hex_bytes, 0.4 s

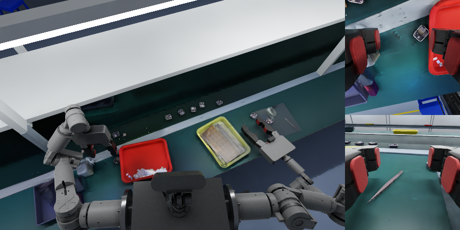R 507 1231 697, -47 15 87, 88 -1 48, 106. L -435 1171 472, 0 100 -3, 100 0 2, 106. Camera 1293, -2 85 53, 100 2 0

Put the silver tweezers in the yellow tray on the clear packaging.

7DA80B7A483480B808006800800800800800800000
